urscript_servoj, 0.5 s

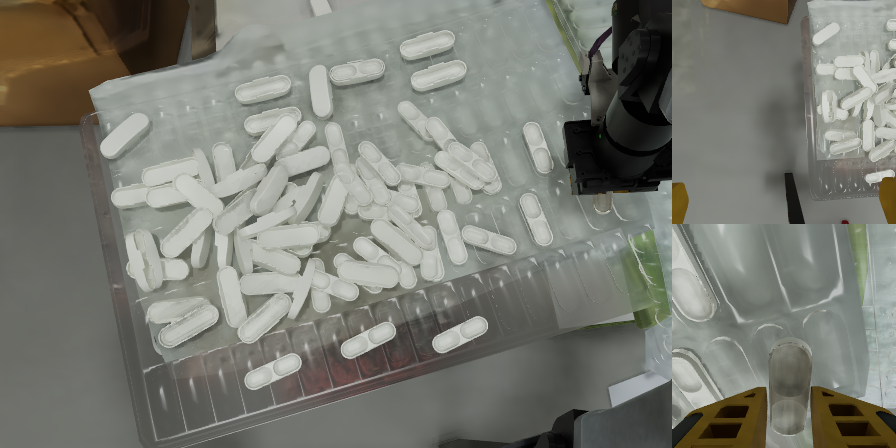R joints -23 99 65 -56 9 -7, 265 -351 137, -6 -15 -99, -26 -95 16, 18. L joints 12 76 97 -84 7 12, 271 246 385, 46 -2 -89, -3 -100 1, 93. Camera 104 -12 783, 29 -8 -96, -27 -96 0
servoj([-0.3993, 1.7259, 1.1373, -0.9738, 0.1595, -0.1301]) # right
rq_move(205) # right
servoj([0.2043, 1.3304, 1.6934, -1.4668, 0.1146, 0.2011]) # left
rq_move(0) # left

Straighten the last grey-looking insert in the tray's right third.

servoj([-0.3998, 1.7175, 1.0741, -0.9172, 0.1545, -0.3864]) # right
rq_move(218) # right
